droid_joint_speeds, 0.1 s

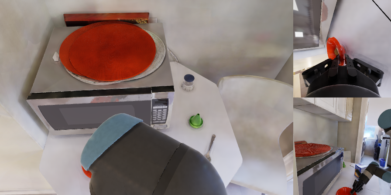R joints -202 -57 150 -184 -36 0, 411 195 38, 30 75 -59, -22 -55 -81, 16. Camera 129 -9 912, 61 11 -78, 18 -98 -1

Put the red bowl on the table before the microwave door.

[0.01, 0.00, -0.01, 0.01, 0.00, 0.01, 0.81]
